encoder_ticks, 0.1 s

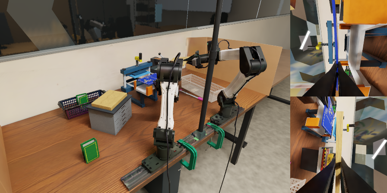R joints -24 60 43 -6 -60 -110, 323 -238 291, 78 59 -21, 17 12 98, 9. L joints -53 100 40 61 -45 88, 362 -12 194, 99 -11 -4, -4 0 -100, 3. Camera -414 679 646, 69 -55 -47, -62 -78 -1
1773,2731,2542,1981,1362,791,9,1443,3188,2498,2736,1533,3046,3

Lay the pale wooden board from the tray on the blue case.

1773,2731,2542,1981,1362,791,0,1443,3193,2501,2750,1520,3051,0
